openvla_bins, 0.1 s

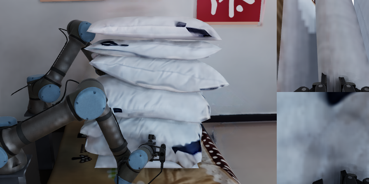R 85 272 1578, 31 -4 95, -5 100 6, 25. L -25 90 1969, 38 54 -76, -4 -81 -59, 20. Camera 950, 0 -94 -35

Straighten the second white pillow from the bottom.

132 128 129 128 126 127 0 128 128 128 129 126 128 1
